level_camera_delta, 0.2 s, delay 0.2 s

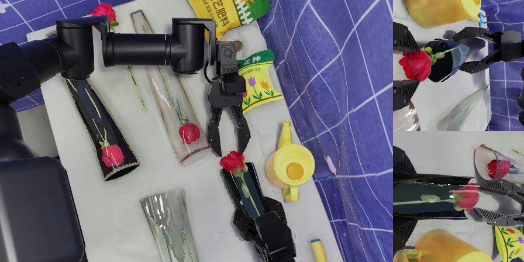R 139 1080 15, -23 79 57, 93 0 37, 64. L 85 1069 155, 11 47 -88, -99 0 -13, 46. Camera 1106, 0 98 19, 100 0 0

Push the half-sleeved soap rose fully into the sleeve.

R500507500500500500491 L498508513500500500501
